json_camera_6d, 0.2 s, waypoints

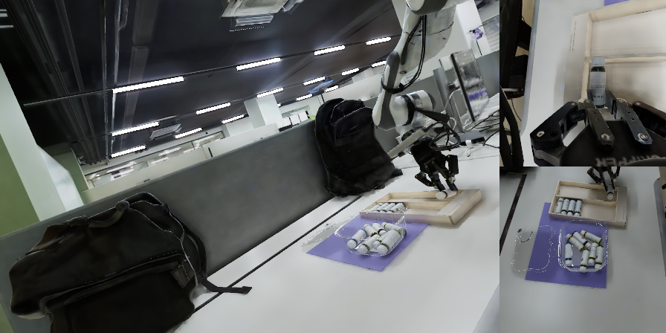R 605 70 775, 12 84 -54, -31 54 78, 21. Camera 362, -37 -93 -5
{"arm": {"position": [0.605, 0.070, 0.775], "rotation": [-0.942, -0.074, -0.326, -0.312, 0.545, 0.778], "gripper": 0.021}}

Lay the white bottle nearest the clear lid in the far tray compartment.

{"arm": {"position": [0.608, 0.073, 0.764], "rotation": [-0.919, 0.173, -0.353, -0.223, 0.511, 0.830], "gripper": 0.000}}
